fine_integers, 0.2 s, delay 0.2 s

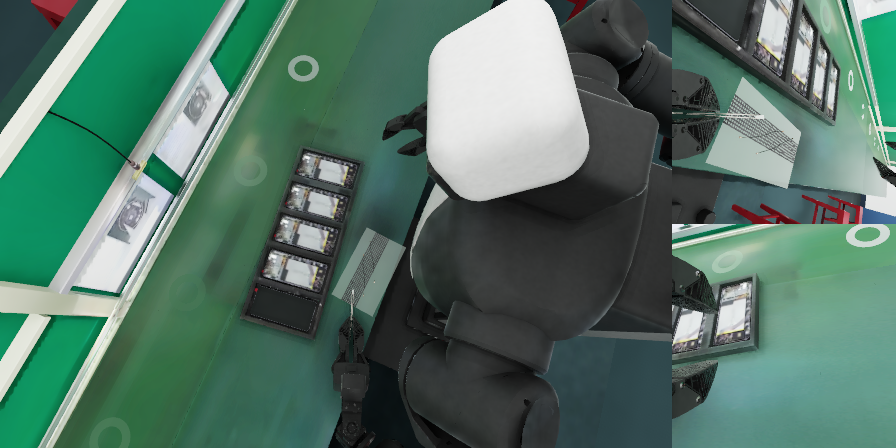R 198 -235 151, 50 14 -85, -87 7 -50, 48. L 129 197 25, 31 -84 -44, -94 -35 0, 4. Camera 165 212 959, 10 -24 -97, -92 -39 0
19803,-23523,15063,-18355,18931,-3505,4782,12853,19730,2527,18461,-12849,11468,359

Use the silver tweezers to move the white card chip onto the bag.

19810,-23502,15059,-18354,18930,-3501,4880,12866,19519,1840,18401,-12858,11467,104
